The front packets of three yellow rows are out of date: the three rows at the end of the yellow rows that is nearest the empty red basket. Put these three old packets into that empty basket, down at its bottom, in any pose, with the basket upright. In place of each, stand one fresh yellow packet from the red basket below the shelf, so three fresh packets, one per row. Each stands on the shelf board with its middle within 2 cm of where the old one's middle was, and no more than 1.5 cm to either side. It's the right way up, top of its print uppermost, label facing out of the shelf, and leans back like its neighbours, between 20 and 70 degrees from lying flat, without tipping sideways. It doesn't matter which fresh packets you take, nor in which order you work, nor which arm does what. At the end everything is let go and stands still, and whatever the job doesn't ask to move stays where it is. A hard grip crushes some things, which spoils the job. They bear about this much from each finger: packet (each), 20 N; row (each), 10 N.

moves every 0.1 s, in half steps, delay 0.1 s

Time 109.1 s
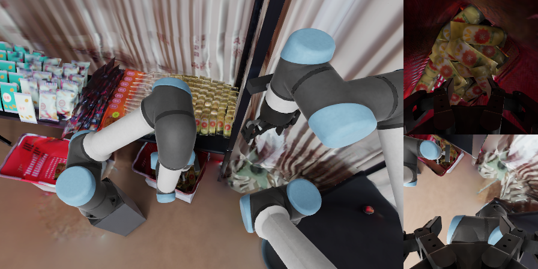C560 R547633324501600497595500533085 L478792356483598508521512403049

L465578592532400458500
L462566580529410461500
L465548561521430468500
L474532538513454478500
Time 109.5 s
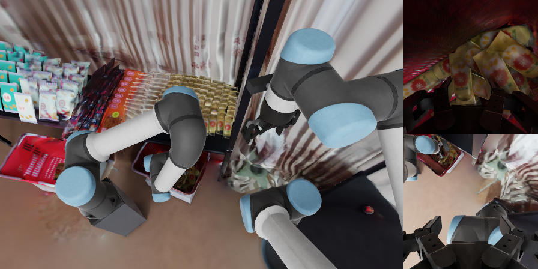C560 R547633324501600497595500533085 L474802368495598519564517425049

L482518522506472487500
L490510511504486493500
L495504506502492496500
L496502503
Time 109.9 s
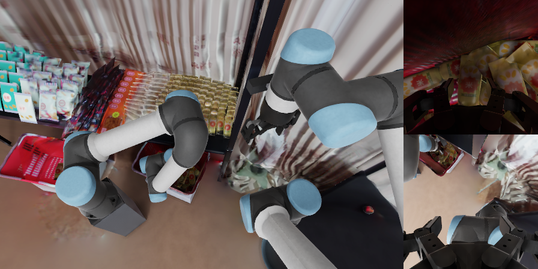C560 R547633324501600497595500533085 L472805372499597522576515437049

hold
hold
hold
hold
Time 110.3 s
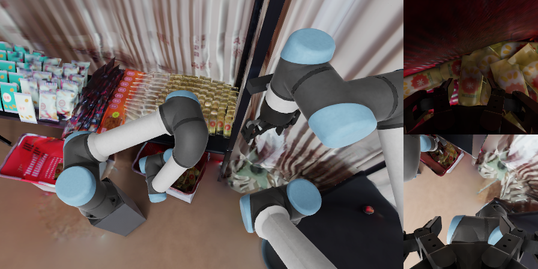C560 R547633324501600497595500533085 L472805372500597523577515438049

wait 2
L500502500499502502493
L500506500499502502493
L500508500499502502493
L502510501
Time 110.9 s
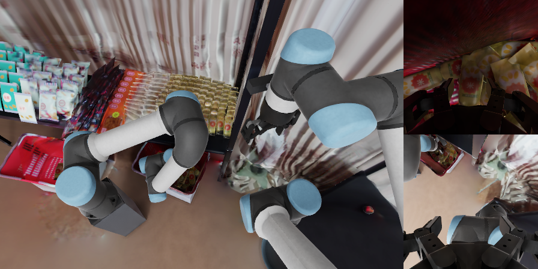C560 R547633324501600497595500533085 L471806372499597523577515438047

L502510501499508497500
L502512501499514493500
L502512501499514493500
L504514502499512493500
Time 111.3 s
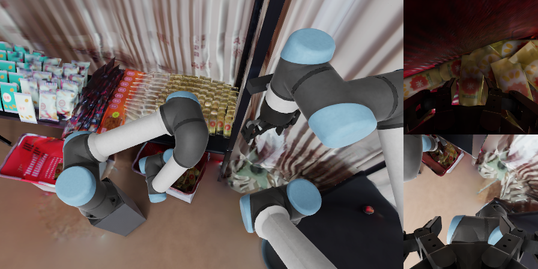C560 R547633324501600497595500533085 L471807372501597523575515436042

L504514502500506496500
L504514502
L504512502
L504512502
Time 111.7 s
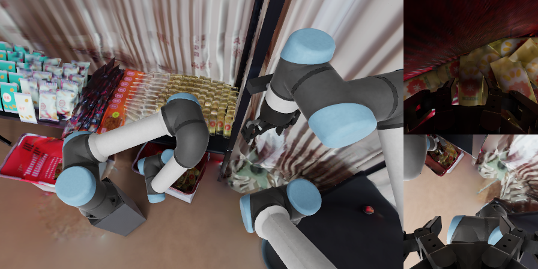C560 R547633324501600497595500533085 L471808372503597522573513433042

L504510502
L504510502
L504508502
L503508504
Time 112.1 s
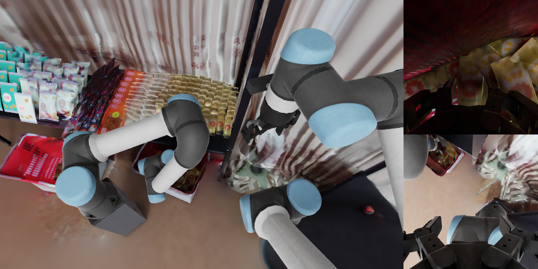C560 R547633324501600497595500533085 L471810372503597523573513433042

L503508504
L504508502
L504508502
L504508502
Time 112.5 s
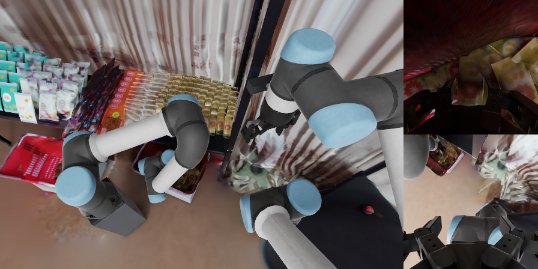C560 R547633324501600497595500533085 L471811373503597523573513433042

L504508502
L504508502
L504506502
L504506502
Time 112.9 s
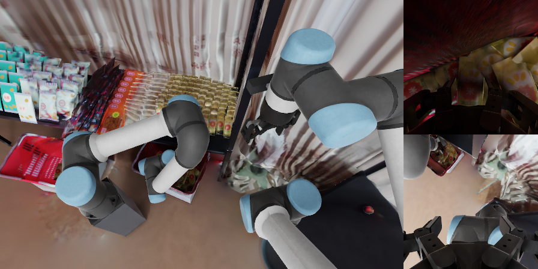C560 R547633324501600497595500533085 L471812373503597523573513433042

L504504502
L504502500
L504502500
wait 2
L503500499500502500490
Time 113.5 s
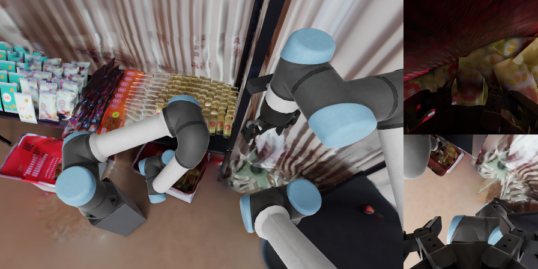C560 R547633324501600497595500533085 L471812373503597523573513433042

L503498499500502500490
L500498500500502500490
L500500500
hold
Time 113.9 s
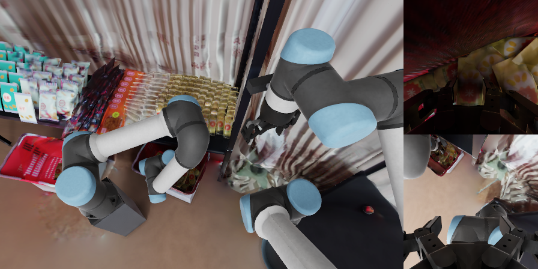C560 R547633324501600497595500533085 L472812373504597522573513433034

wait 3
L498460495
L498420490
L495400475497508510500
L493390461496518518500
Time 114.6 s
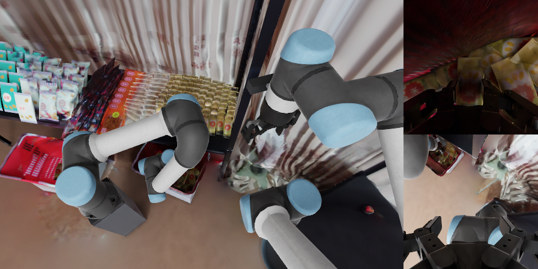C560 R547633324501600497595500533085 L472809373504597522572513432032

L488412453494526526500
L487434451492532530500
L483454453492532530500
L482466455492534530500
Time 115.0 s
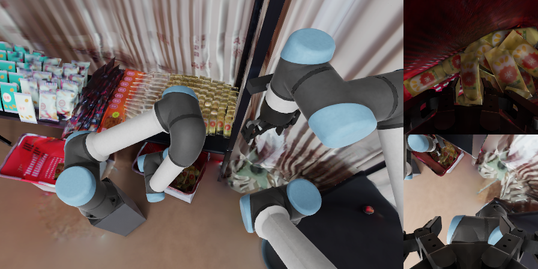C560 R547633324501600497595500533085 L470798368497598520564518426032

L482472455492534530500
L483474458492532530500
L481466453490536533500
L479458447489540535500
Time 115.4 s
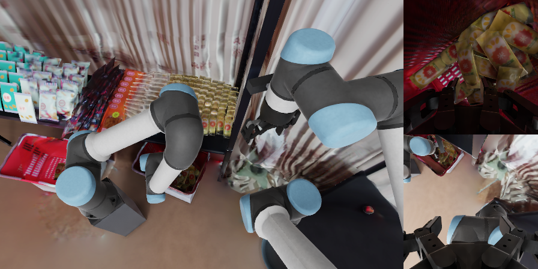C560 R547633324501600497595500533085 L468795363487598518551522417032

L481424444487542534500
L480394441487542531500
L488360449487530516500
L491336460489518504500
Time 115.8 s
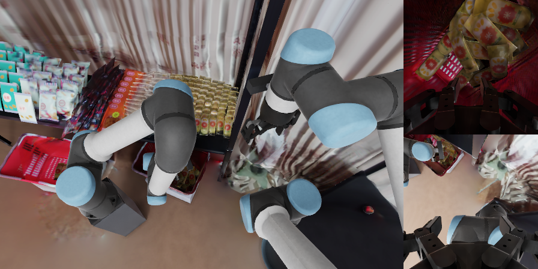C560 R547633324501600497595500533085 L466787356476596516533524409032

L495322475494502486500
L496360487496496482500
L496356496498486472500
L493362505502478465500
